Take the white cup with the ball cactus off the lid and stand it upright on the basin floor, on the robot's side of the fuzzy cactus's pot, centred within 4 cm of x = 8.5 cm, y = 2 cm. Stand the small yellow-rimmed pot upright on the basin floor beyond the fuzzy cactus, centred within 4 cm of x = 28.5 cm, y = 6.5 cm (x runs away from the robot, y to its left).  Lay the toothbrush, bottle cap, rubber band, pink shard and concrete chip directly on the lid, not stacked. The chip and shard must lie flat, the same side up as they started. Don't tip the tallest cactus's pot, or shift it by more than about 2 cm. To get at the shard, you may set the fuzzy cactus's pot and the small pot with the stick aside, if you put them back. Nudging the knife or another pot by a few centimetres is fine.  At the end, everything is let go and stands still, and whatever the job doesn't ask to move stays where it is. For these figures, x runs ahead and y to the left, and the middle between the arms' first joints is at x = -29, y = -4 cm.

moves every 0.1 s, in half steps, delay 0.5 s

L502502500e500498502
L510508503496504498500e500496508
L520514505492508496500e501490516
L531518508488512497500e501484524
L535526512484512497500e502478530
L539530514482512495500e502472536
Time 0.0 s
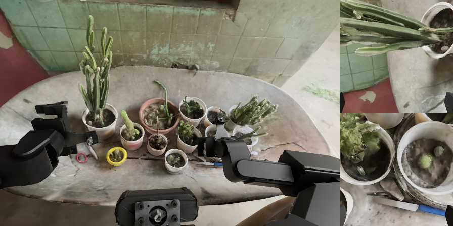C550 R553647336495582558600501508099e622607296 L437605328495537593503593463099e371613257

L545538509478516495500e502468538
L543544509474516496500e504462538
L541546508472512496500e505456542
L535548508470510498500e507452544
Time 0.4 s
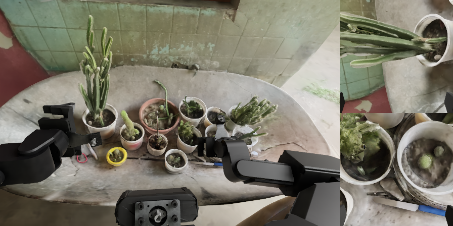C550 R553647336495582558600501508099e622607296 L442607328501542591503591458099e371610260

L530552504470510500500e509448542
L520554505470504502500e508444538
L510558501466502502500e510440537
L500554504468498504500e510438531
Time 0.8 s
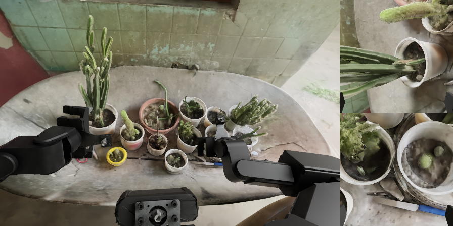C550 R553647336495582558600501508099e622607296 L451614330513556582501583444099e372603267

L486554507470492506500e512436529
L478552503470488506500e514436525
L468550504472484508500e513438519
L460546506476484507500e513440515
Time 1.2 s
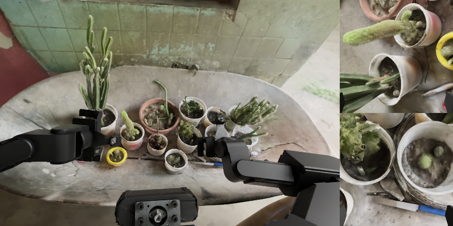C550 R553647336495582558600501508099e622607296 L457624329519572567499568427099e373592274

L452542507479482509500e513442513
L444536509481478509500e513444509
L444530507485478509500e512450507
L444526507489478509500e512454505
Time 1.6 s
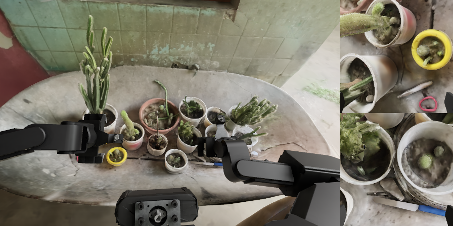C550 R553647336495582558600501508099e622607296 L455633329515585551503551414099e375579278

L448522505488480507500e510460503
L452518505491482509500e510466503
L458512509494486506500e508474502
L472508506496490504500e508480504
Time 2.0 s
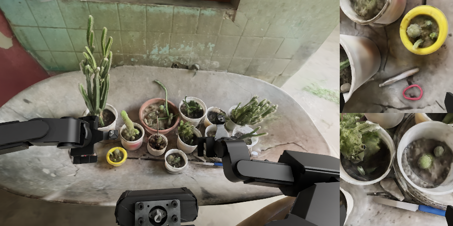C550 R553647336495582558600501508099e622607296 L447640329508591540512539409099e376569280

L480506505498494504500e506486504
L492504502e504494506
L498504502
hold
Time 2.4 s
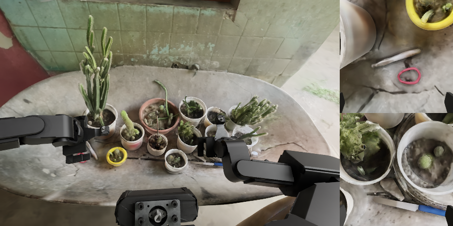C550 R553647336495582558600501508099e622607296 L436644330498594533526532409099e378561279

hold
hold
hold
hold
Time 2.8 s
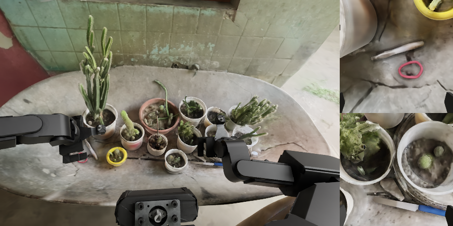C550 R553647336495582558600501508099e622607296 L433645330496595532529532410099e378559279

hold
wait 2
R488486507496490500493
R475474514492480500492
R458440537490466501479
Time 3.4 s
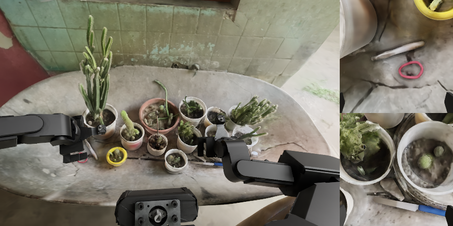C550 R553647336495582558600501508099e622607296 L433645330495595532528532409099e379559279

R445422551486454499483
R436398570486448495470
R422394573482440493479e458412565
R409392580484436493468e435404580
R417400583487440487480
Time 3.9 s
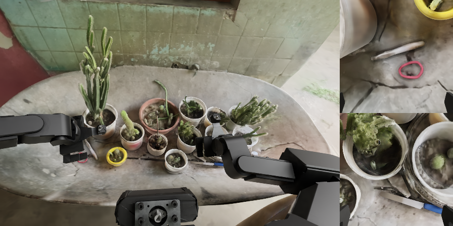C550 R548646335487586550597501522087e622604297 L433645330495595531528532409099e379559280

R401442580489438491485
R387470579492436495500e381442579
R382498573492436496500e368446572
R383504583500438498500
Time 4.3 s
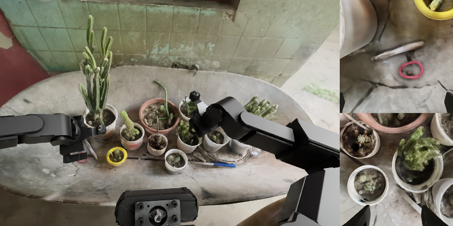C550 R533628343474593525577504564046e617592306 L433645330495595531528532409099e379559280

R378530570496444500500
R380552561494450498500e322488545
R400588536494468494500e347500527
R423612525497486488500
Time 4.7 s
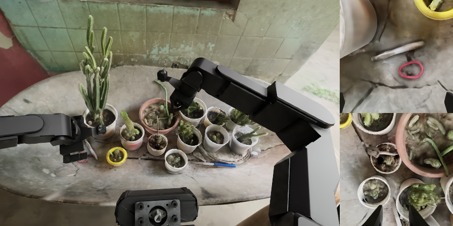C550 R512617355472596504533505594026e597580321 L433645330495595531528532409099e379559280

R442618502499492488500
R445634485495498490500e412550499
R459608478496496492500e432534496
R475572491501496490500
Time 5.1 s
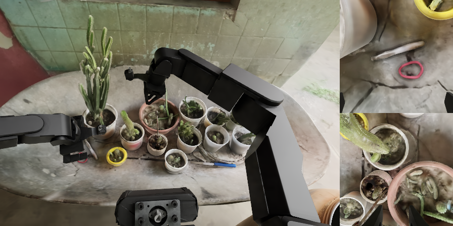C550 R487624365472596490488506599026e568577331 L433645330495595531528532409099e379559280

R486532499
R494516498
R498508496
R498506496
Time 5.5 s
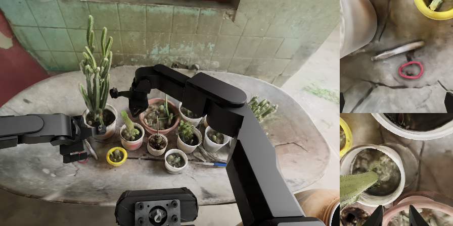C550 R475643365476596488482508598026e549583333 L433645330495595531528532409099e379559280

R498508496
R496508496
R498506496
R498506496
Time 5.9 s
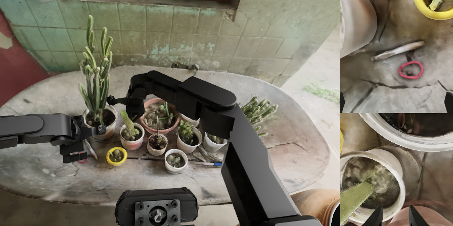C550 R473651364480597488481508598026e543585332 L433645330495595531528532409099e379559280

hold
hold
hold
hold
hold
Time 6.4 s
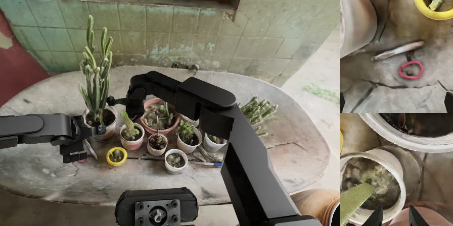C550 R473652364480597488481508598026e543585332 L433645330495595531528532409099e379559280

hold
R502522506500508500500
R507544512500516500500
R504552506498512498500
R502548502
R496532502
R496524498
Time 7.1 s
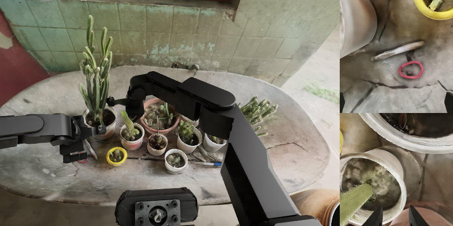C550 R472653364480597489481507598026e543586332 L433645330495595531528532409099e379559280

R502512502500500500474
R502508502498502500474
R504510506500504498488
R506510502500502498491
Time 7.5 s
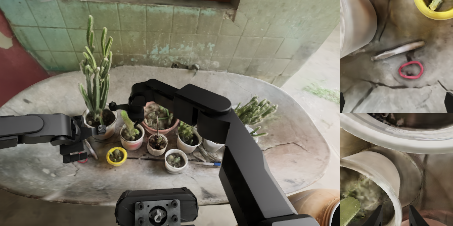C550 R472662365480597490487508599026e542591331 L433645330495595531528532409099e379559280

R506510502500502498491
R506510502500502498491
R506510502
R506510502
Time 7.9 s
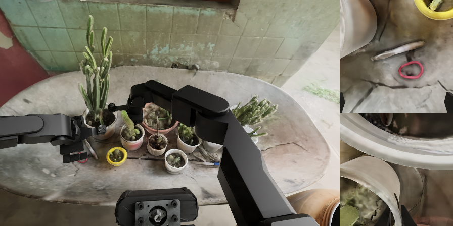C550 R471663364479597489486508599010e540591331 L433645330495595531528532409099e379559280

R506510502
R508510502
R508510502
R506510502
R506510502
R508510502
R508486498
R506462494
R517432481
R529408476 Le483534489
R543382455502500506491 Le479542485
R546374425502500508491 L504504500500498494500
R552386397502492508491e612412493 L490502497
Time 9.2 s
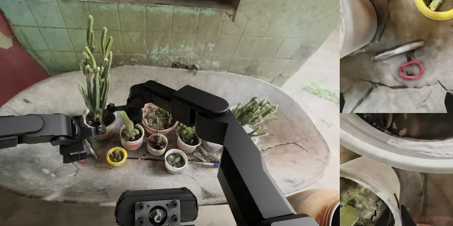C550 R471663363481598489487508599009e542591331 L433645330495595531528532409099e379559280

R557398388502490506491e601406484 L494498500
R599432418506492500491 L517506491500500502487e494536504
R627464440502496504491 L541516481498500502487e503544522
R645500471 L590540458496506498467
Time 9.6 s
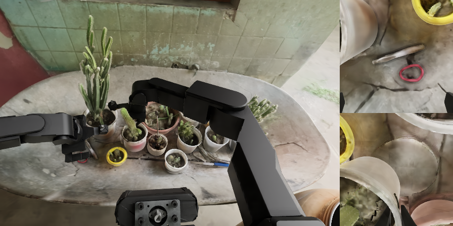C550 R477650356483598489491510599009e554585332 L434645331496595532527531409099e378563279

R642514489e625486450 L621544447496512500475
R606512496e590486458 L644546437494518500461
R582506499 L634546436494516500476
R534486506 L603538446494514498477
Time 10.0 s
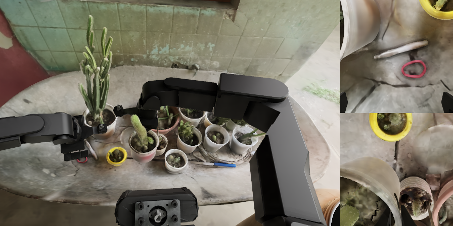C550 R490636337481598489486509599009e574573329 L433645331492595532530533410090e378565281

R512482507 L578528457494512498491
R504482506 L539512476496506500495
R504482506 L521506483498506498500e515506513
R504482506 L513504487
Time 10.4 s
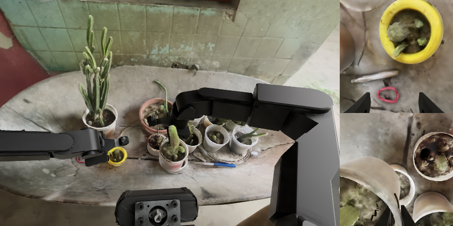C550 R514642334482598487487511599009e595572322 L452653324490594532530533410040e387574294

R504482508 L511502485498506500500
R504484508 L513496491
R502486508 L513496491
R500494502 L512496495
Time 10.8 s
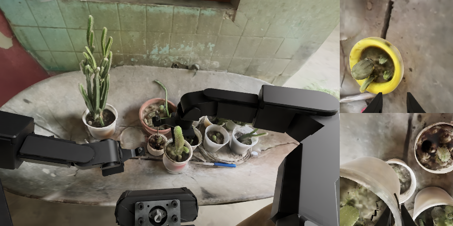C550 R517642334482597487487510599009e597572321 L463658319491595531526532409024e396580304

L506498498
L504500498
hold
hold
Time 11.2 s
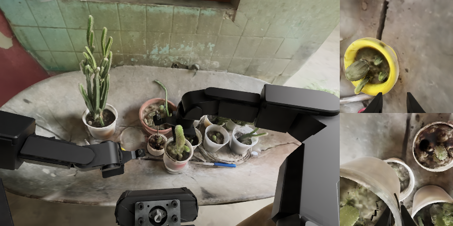C550 R517641334481597489488509599009e598572320 L463658318491595530525531408024e397580305

hold
hold
hold
L500524508
L499546516
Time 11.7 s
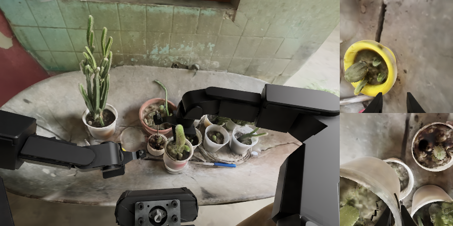C550 R517640334480597489488509599009e599572320 L464658318492595530525531408024e397581305

L493556518
L485550517
L485540513
L485534511
L486524507498498502476e494518494
L488514505498498502476e494514494
L490508503498496502490
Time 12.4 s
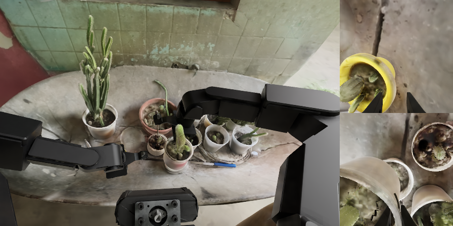C550 R517640334480597489488509599009e599571320 L466664320494595531524531408024e399584306

L490508505500496502492
L488508505500496502492
L488508503500496502492
L490508503
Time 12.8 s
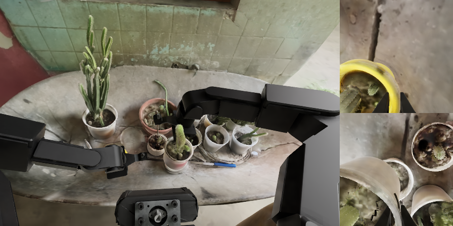C550 R517640334480597489488509599009e599571320 L465668321494595530523531408009e399587306

L492508502
L490508503
L490508503
L490508503
L490508503
L490508503
L490508503
L495486510
L499464516500496500492
L510466558505490488492
L520472599513486477492
L514490629515476477492
L513496639515474475492
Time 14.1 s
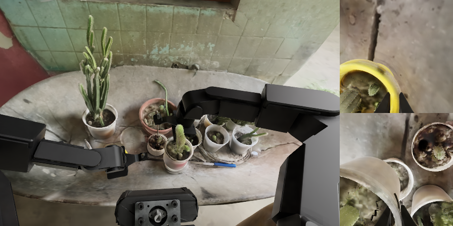C550 R517640334480597489488509599009e599571320 L465668321494595530523531408008e399587306

L514494629511478481492
L513494611505480490492
L513488607502482498492
L509486608500484504492
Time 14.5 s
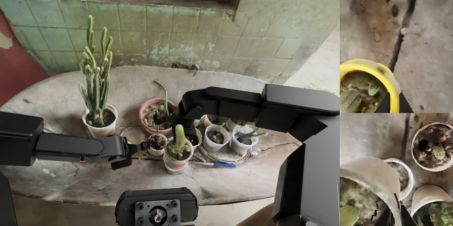C550 R517640334480597489488509599009e599571320 L469664331503595532531530410008e399586306

L492494597497488518492
L477494588496490528492
L472500570498492528492
L473510550497494524492
